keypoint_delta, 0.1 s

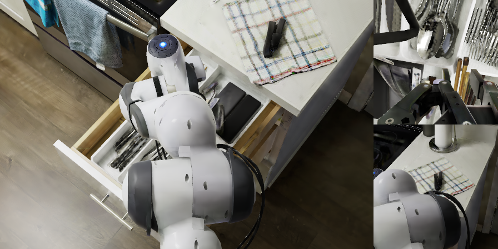R -29 1363 704, 6 100 8, -87 1 49, 33. Camera 1296, 0 90 43, 100 0 0

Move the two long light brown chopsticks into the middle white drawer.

R502520521482503485489501480
